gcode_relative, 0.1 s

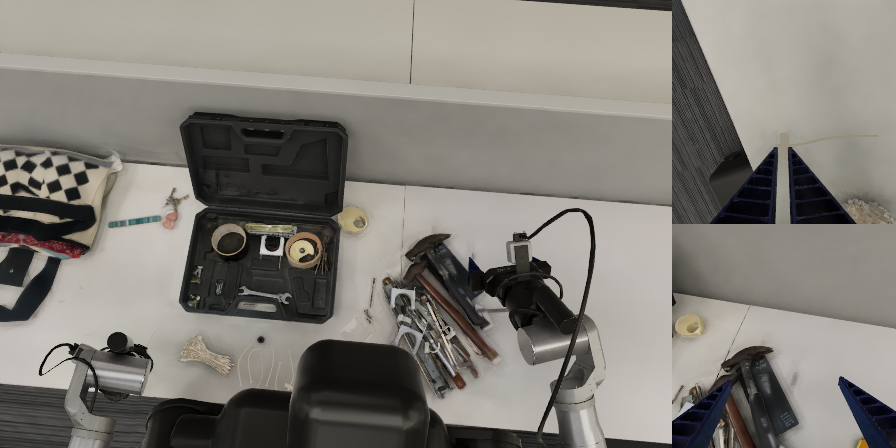R 427 -319 204, 75 22 -62, 26 -97 -3, 103. L 132 466 42, 9 25 -96, 95 -32 0, 12. Camera 49 2 1355, 35 2 -94, 8 -100 1

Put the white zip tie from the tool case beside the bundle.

T2 G91 G1 X-0.1 Y0.1 Z-2.3 A0.0 B0.0 C0.0 S0.0
